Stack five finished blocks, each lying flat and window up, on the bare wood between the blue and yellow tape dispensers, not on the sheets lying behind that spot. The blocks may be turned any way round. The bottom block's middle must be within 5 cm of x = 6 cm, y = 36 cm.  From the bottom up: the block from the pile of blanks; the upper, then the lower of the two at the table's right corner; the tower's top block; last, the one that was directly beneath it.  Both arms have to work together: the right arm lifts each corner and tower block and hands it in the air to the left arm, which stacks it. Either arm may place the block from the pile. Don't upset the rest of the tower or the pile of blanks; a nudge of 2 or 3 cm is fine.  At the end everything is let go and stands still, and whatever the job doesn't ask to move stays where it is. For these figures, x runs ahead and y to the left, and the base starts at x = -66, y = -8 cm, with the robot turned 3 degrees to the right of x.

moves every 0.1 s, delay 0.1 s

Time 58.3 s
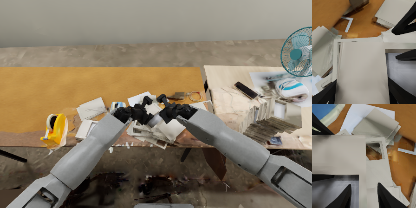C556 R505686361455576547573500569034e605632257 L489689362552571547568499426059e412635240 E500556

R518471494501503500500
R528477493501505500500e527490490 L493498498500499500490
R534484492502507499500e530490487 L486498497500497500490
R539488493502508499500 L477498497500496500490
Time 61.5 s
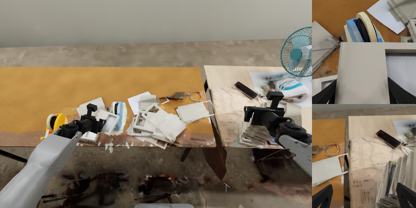C556 R609642339513557581599496486084e661596205 L419688351525571566594499465059e391625210 E500556

R535496486501508500500 L472499495500495501490
R535494488502507499500e504486480 L475500494500495500490
R534497486501507499500e500493476 L475501495500495500490
R535499484500509500500 L473502495500495500490
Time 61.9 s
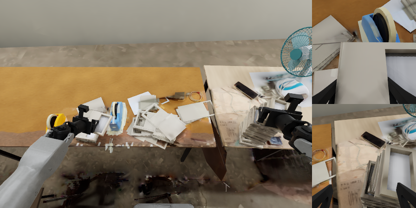C556 R621639336521554582597496477084e664590200 L411687349521571567596499471059e389624207 E500556

R534501483500509501500 L474502495500495500490
R534499485501509501500e491506472 L474503496500495501490
R533499485501508501500e486513471 L475506497500496501490
R534502484501509501500 L476509498499496500490
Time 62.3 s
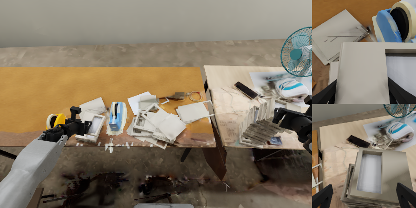C556 R637636332531551580593498465084e662591190 L400690348516571569597500477059e389623205 E500556

R533502486500508501500 L477509499500496500490e504502500
R521501491500505501500e486515483 L486505500e504502500
R517503499499504501500e486519491 L490507500
R516508502499504502500 L493509500500499499490
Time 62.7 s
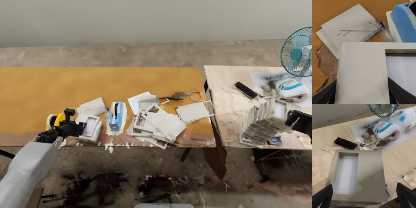C556 R646637328537551577591498458084e658595183 L393692347513571569598500481059e389624205 E500556

R517506505499504502500 L492510501
R514501505 L493506502500498500490
R508501506499501501500e494509503 L494503503
R505504505e494510504 L496502504
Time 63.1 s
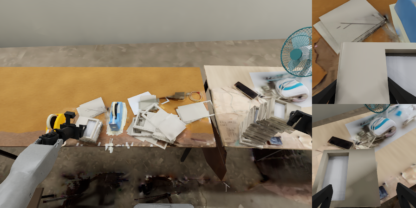C556 R651640329539554575589499454084e655599183 L391698346513572569598499482059e390625206 E500556

R504502507499501501500 L496503504
R503504505 L496503503
R504504505 L497503502
R505501506499500500500 L497504502
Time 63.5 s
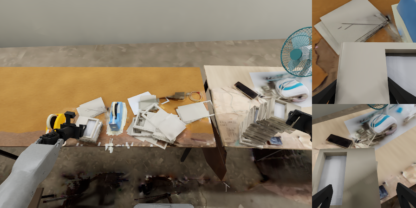C556 R652643331539556574589500454084e654602185 L391699347513571569598499482059e391625207 E500556

R503500505e496506504 L498502502
R502498504e495506502 L499499503
R501497502 L499498502
L499496502
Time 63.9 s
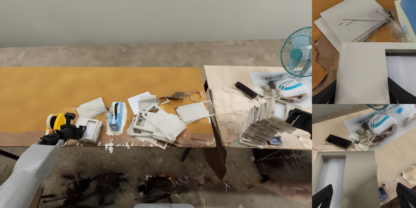C556 R653643332538556574589499454084e654603186 L390702347512572569599499483059e391626207 E500556

L499497502
L499497501
L499497501
L499497501
L499498501
L500498501
L500498501
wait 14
L500498499
R500501502499500501500 L500500499
R500503504 L500502500
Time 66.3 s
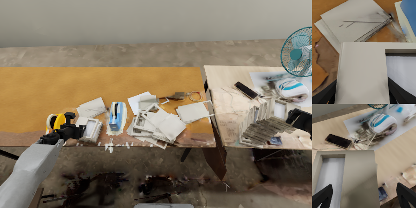C556 R653643332538557573589500454084e653604187 L389701348512571569599500483059e391626208 E500556

R500502504 L500502499
R500502504499499500500 L501502500
R500502505 L501504500
R500502505499499501500e496505504 L501502500
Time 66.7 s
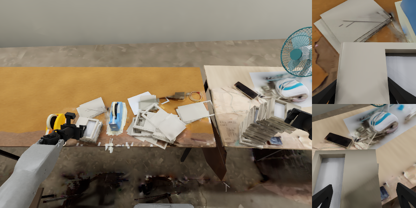C556 R653646334538558572589500454084e653605188 L389702348512571569599500483059e392626208 E500556

R500501505e496506504 L501502500
R501501505499500501500 L500503500
R501501504 L500502500
R501502505 L501501501
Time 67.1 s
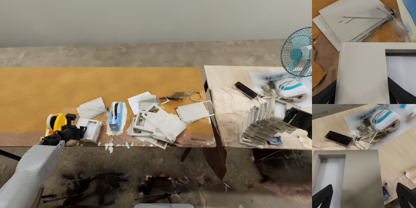C556 R654647336536559572589500455084e652606190 L389705347512571569599500483059e392627209 E500556

R501503505499499500500 L501502501
R501502504
R501500504499500500500e497504504 L501502500
R501501505498500500500e496505505 L501503499
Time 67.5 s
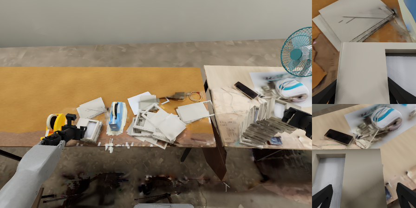C556 R654649337535561571590500456084e652607191 L389706348512571569599500483059e393627209 E500556

R501502504 L501502500
R501504503 L501502500
R501504503499500501500 L501502501
R501503503
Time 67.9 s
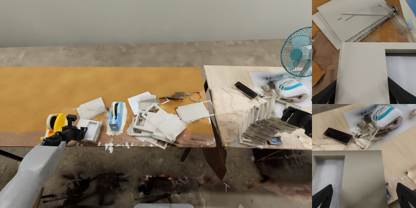C556 R654650338535562570590499455084e651608193 L389707347512571569599500483059e393627209 E500556

R501502504499500501500 L501501500
R501504504 L500501500
R500503503499499501500
R501502503499500500500e496504503 L501501501
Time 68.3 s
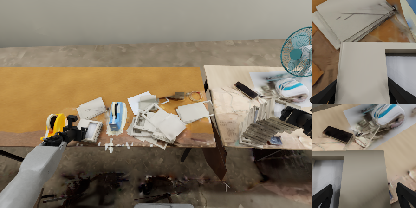C556 R655652340534563569590500456084e651609195 L389708347512571569599500483059e394628210 E500556

R502503503498500500500e495506504 L501502500
R501502503
L501501500
L501502500
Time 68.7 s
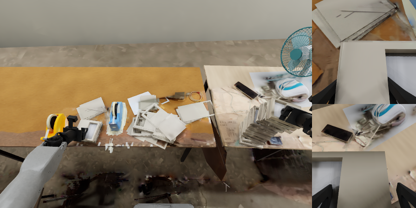C556 R655653341534565568590500456084e650611196 L389709347512571569599500483059e394628210 E500556

L501503501
L501503501
L501503500
L500504499
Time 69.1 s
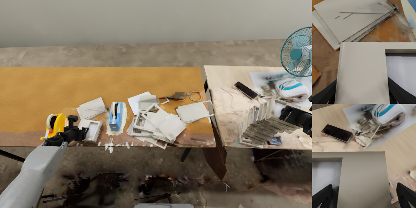C556 R655653341534565568590500456084e650611196 L390710348513570570598499483059e395628211 E500556

L500505498
R500500500 L500500500500500500490
L500500500
hold
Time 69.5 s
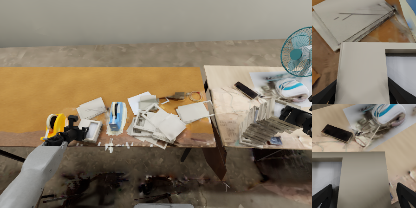C556 R655653341534564568590500456084e650611196 L390710349514570570598498482059e395629211 E500556

hold
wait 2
R500499500500500500460 L500500499500500500527
R500499500500500500460 L500500499500500500527
R502499499500501499460 L500500499500500500523
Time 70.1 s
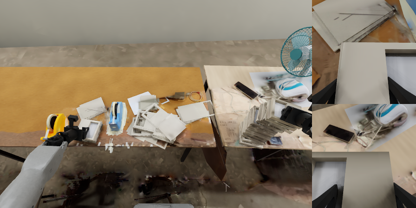C556 R655653341534564569590500456060e650611196 L389710349514570570598499482080e395629211 E500556

R501499499500500500460 L501499499499500500505
R500498499500500500460
R501498499500500500460
hold
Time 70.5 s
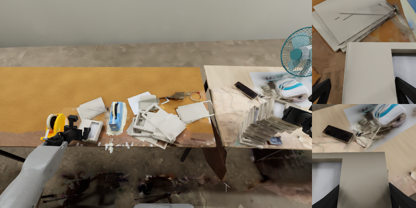C556 R655653341534564569590500456060e650611196 L389710349513570570598499482084e395629211 E500556

R501491499 L500493497
R500484500 L500486495
R497473501 L499478493
R494463504501499499490 L496475491
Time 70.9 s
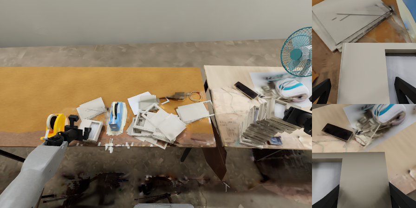C556 R655653340533566567590500456060e650611196 L391708348514571569598498482084e394628210 E500556

R483466510502496499490 L502476492501502501500
R473476513502493499490e497503509 L509479494500503500500
R466486514502492500490e494507510 L515482496500504500500
R463490514503492501490 L519484497500504500500
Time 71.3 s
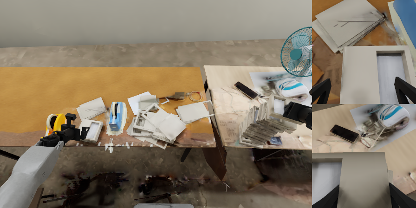C556 R648645342530566569592498461060e651610198 L393700345516570569598499479084e390625205 E500556

R463491513502492501490 L520486499500504501500
R466488514502492500490 L519486499500505501500
R468486516503492500490 L519487500500505501500
R467486516503492500490 L519487500500504501500
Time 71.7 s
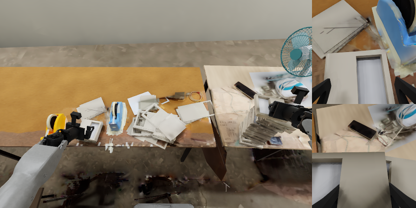C556 R631646346520567572596500473060e649613202 L403695345520571568596499473084e389624204 E500556

R467486515503493500490 L520487501500504500500
R466486515503492500490 L521488501500505500500
R466488515503492500490 L520488502500505501460
R467489514503492500490 L520487503500505501460
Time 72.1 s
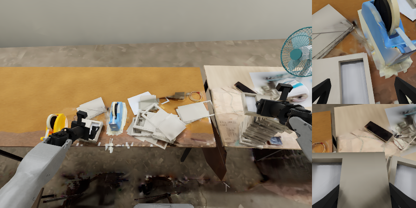C556 R620646349513566573599499483060e649614207 L410693344523572566595499467077e389623204 E500556

R466492513502492500490 L522486504500505500466
R465494512502492501490 L521486505500505500486e503502505
R465496512503493501490 L521487505501504501500e504502505
R467499511503493501490e498500516 L523489505501504500500
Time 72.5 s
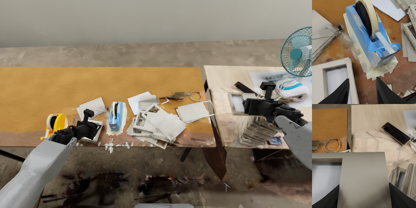C556 R606648352505567575600499494060e647616212 L419690344527573563592500461035e389624205 E500556

R467501509502493501490e499498516 L524489505500505500500
R470502509502493500490 L522488506500504500500
R473500511503493500490 L521486507501504500500
R471501511503493501490 L522487506501505500500
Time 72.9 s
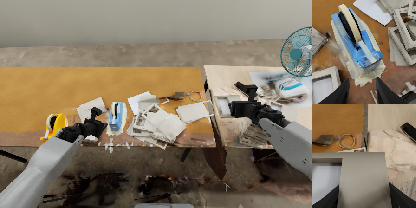C556 R591653354496566575600499507060e645618218 L430687345531573561589500455035e390625208 E500556

R468503509502493501490 L523489505500505500500
R467504508502492501490 L523488506500504500500
R468503509502492501490 L522487507501504500500
R469502510502493501490 L523488506501505500500
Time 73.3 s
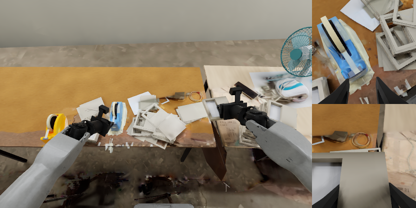C556 R578660354487567573598499518060e641621222 L439685346535574558586500449035e391626212 E500556

R468502510503493501490 L523489505500505500500
R467503510503493501490 L522488505500505500500
R467504509502493501490 L523487506501504500500
R467503510502493502490 L522487506501504500500
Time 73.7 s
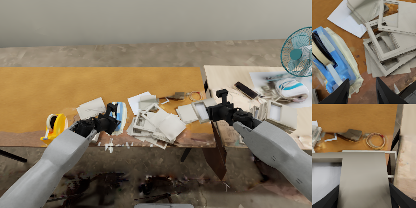C556 R567665356481566572596499527060e637624226 L447683347538575555583500444035e392626215 E500556

R467502510502493502490 L523488505501505500500
R467502510502493501490 L523488505500505500500
R467502511502493501490 L522487507500504500500
R465503510502492501490 L523486508501504500500e499496517
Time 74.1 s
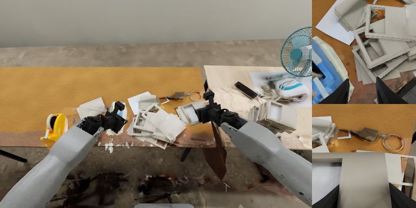C556 R552671357472567569592499538060e631627232 L458680348541575551579499438035e394627220 E500556

R467502510503493501490 L523487506501505500500e498494517
R467502511503493502490 L521487506501505500500
R465503510502492502490 L518486508501504500500
R467502511502493501490 L520487507501504500500
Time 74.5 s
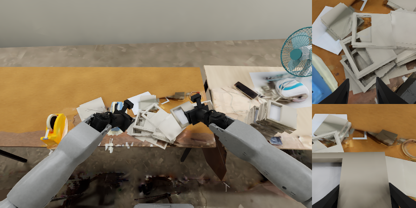C556 R541676358465566566588499547060e627629237 L466678349544575549574499433035e395627225 E500556

R467501511502493501490 L523489505500504500500
R466502510502493502490 L524489505500504500500e502496518
R465502510502493502490 L524490508501504500500e503496520
R467502510502493501490 L520490511501503500500
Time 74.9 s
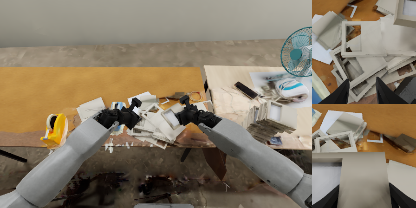C556 R528682360458567562583500556060e620631243 L477677349547576545570499428035e397628230 E500556

R478497509502495501490 L509491511
R482494509502496502490 L509495509501501500500
R482496509502496502490 L510500507
R483498509502497501490 L510501507500501500500e502496513
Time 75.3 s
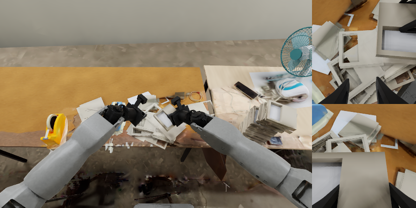C556 R519686361453566558578500563060e615632248 L482675352548576545568500427035e399628236 E500556

R482496506502497501490 L509499506e500494512
R484493505502497502490 L504495510
R488493507502498501490 L499496512
R491493507502498501490 L501499509
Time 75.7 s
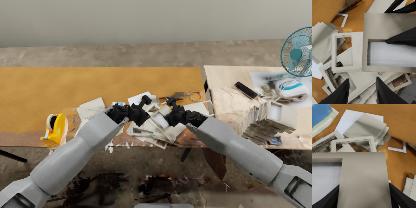C556 R514688361451566557575500566060e612633251 L485677354548576543567499426035e400628239 E500556

R491493507 L504498506
R491493506501498501490 L505499505e499494509
R489494505 L504499506e498493510
R490493505502498501490e493501503 L501496507500501499500
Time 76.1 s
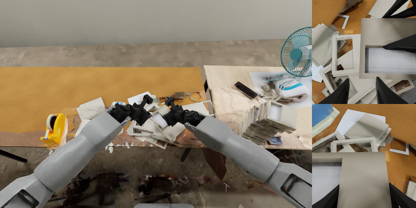C556 R512689362450566556574500567060e610633252 L489678354549576543567499426035e401628241 E500556

R493491505 L496495508
R496491504 L497495506
R499491505 L498496503
R499491505 L498496502
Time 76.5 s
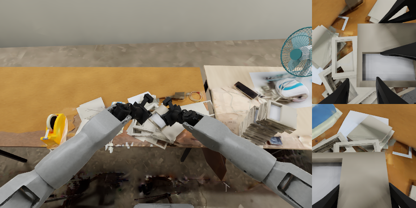C556 R510689362450566556573499568060e609633253 L488678356549576543567499426035e401627243 E500556

R499491505 L498496502
R499493503 L498497501
R498495501 L499497501
R499496500 L500498500
